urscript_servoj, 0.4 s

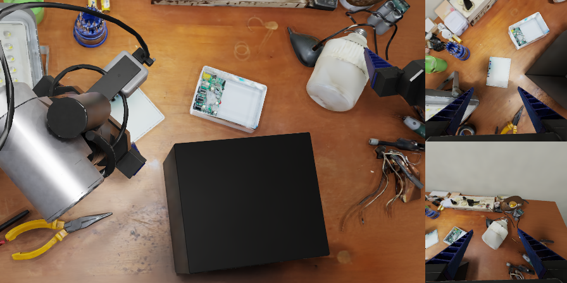R joints -10 -7 -6 -138 -15 87 -92, 433 -213 218, 78 14 -61, 16 -99 -2, 103. L joints -18 61 -29 -126 46 67 80, 350 201 103, 38 -26 -89, -66 -75 -6, 103. Camera 146 204 847, 22 -21 -95, -4 -98 20
servoj([-0.1675, -0.1263, -0.1074, -2.3999, -0.2677, 1.5166, -1.6106]) # right
rq_move(0) # right
servoj([-0.3111, 1.0657, -0.5036, -2.1912, 0.8106, 1.1763, 1.3959]) # left
rq_move(0) # left

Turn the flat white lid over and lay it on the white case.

servoj([-0.6679, 0.8328, -0.7221, -1.7496, 0.9197, 1.3926, 1.6000]) # left
